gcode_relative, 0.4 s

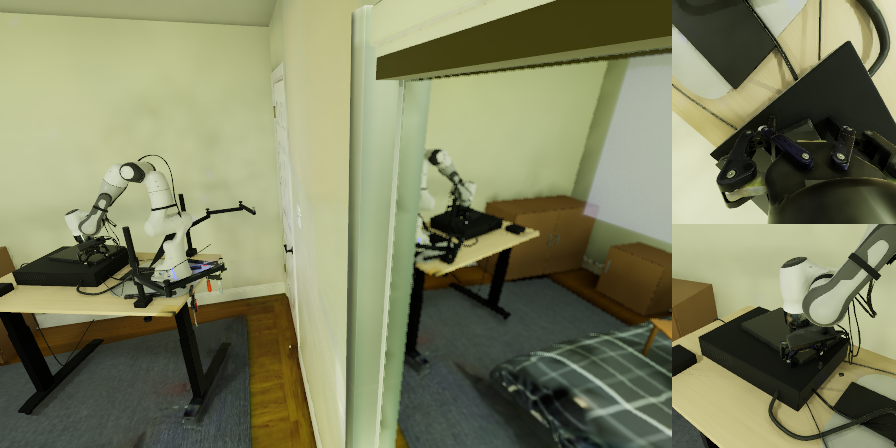R 475 17 82, -8 -11 -99, 64 75 -14, 84. Camera -1005 1660 999, 3 -93 -37, -100 -3 0

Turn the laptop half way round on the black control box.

G91 G1 X-6.1 Y-17.8 Z4.2 A0.0 B0.6 C0.0 S84.0
